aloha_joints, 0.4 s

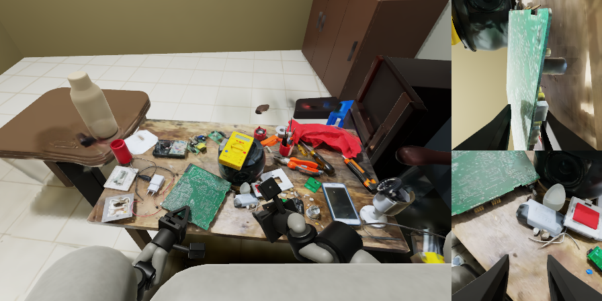R joints 29 43 -26 -146 7 45 1, 374 -32 80, 62 45 -65, 59 -81 0, 35. L joints 44 24 11 -117 -91 -26 14, 400 186 33, 90 -38 -21, -15 18 -97, 27. Torso joints 418. Base. Camera 66 59 644, 69 1 -72, 0 -100 -1
[0.770, 0.425, 0.194, -2.050, -1.596, -0.456, 0.239, 0.29, 0.515, 0.755, -0.455, -2.553, 0.127, 0.793, 0.025, 0.39, 0.418, 0.000, 0.000, 0.000]

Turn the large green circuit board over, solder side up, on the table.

[0.814, 0.447, 0.226, -2.084, -1.582, -0.465, 0.219, 0.36, 0.515, 0.755, -0.455, -2.553, 0.127, 0.793, 0.025, 0.40, 0.418, 0.000, 0.000, 0.000]
